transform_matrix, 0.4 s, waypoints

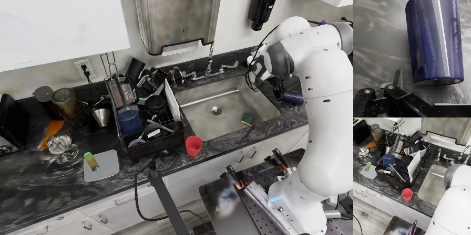R 477 -380 32, -47 -50 -73, -72 69 0, 88. Camera -45 490 810, 59 -22 -78, -35 -94 0
matrix: -0.503 -0.723 -0.473 0.477 -0.524 0.691 -0.498 -0.380 0.687 -0.002 -0.727 0.032; gripper: 0.088

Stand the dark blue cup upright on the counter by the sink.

matrix: -0.644 -0.733 -0.218 0.460 -0.697 0.680 -0.227 -0.400 0.314 0.006 -0.949 0.034
